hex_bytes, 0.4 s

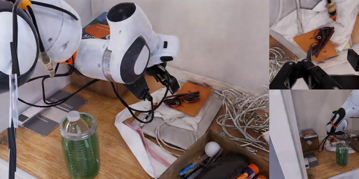R 97 539 811, 37 84 39, -58 -12 80, 67. Camera 666, 0 57 83, 100 0 0

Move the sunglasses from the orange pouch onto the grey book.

84D804A308C07E68893DF
